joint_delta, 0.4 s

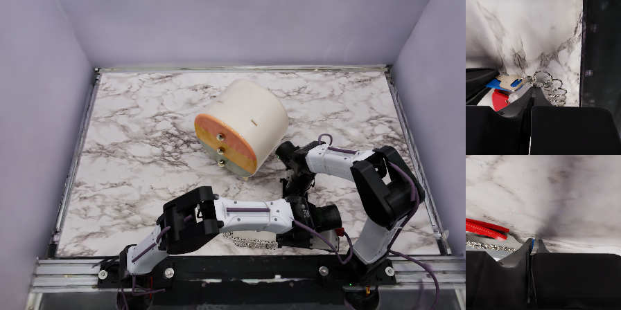R joints 31 102 54 -49 -18 39, 154 -120 15, -27 21 -94, -18 -97 -17, 4. L joints -80 125 96 -52 -3 19, 96 -106 29, 8 -15 -98, -98 15 -11, 3. Camera -164 38 965, 49 0 -87, -1 -100 0

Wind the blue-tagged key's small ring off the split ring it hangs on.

R502497500499507497496 L502491490513502501497
